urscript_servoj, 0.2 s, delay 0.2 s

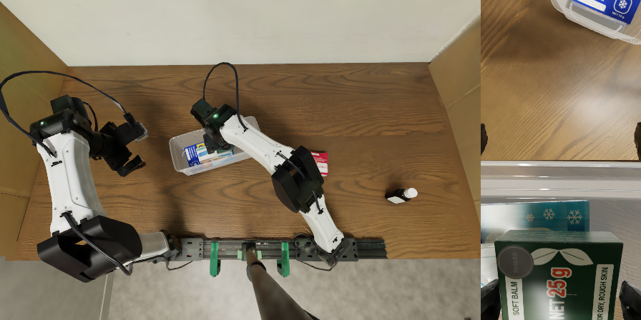R joints 46 133 117 -65 5 27, 356 86 77, 16 3 -99, 29 -96 1, 76. L joints 26 89 84 -78 14 77, 278 349 202, 21 -16 -96, -76 -65 -5, 94. Camera 42 19 838, 32 1 -95, 0 -100 -1
servoj([0.7989, 2.3228, 2.0383, -1.1353, 0.0934, 0.4727]) # right
rq_move(49) # right
servoj([0.4570, 1.5516, 1.4675, -1.3589, 0.2507, 1.3412]) # left
rq_move(1) # left

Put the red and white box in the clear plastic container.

servoj([0.7775, 2.1283, 2.0112, -1.2663, 0.1107, 0.4839]) # right
rq_move(35) # right
rq_move(0) # left
